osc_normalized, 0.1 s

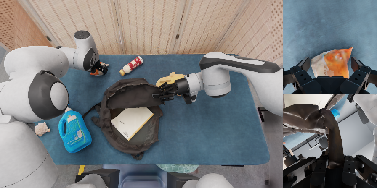R 436 -38 210, -27 94 -20, -83 -12 55, 10. L 662 323 25, 1 6 -100, 23 97 6, 85. Camera 150 6 878, 40 3 -92, 5 -100 -1

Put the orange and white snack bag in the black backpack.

[0.000, 0.000, 0.000, 0.000, 0.000, 0.000, 1.00, 0.001, 0.003, -0.014, 0.000, 0.000, 0.000, -1.00]
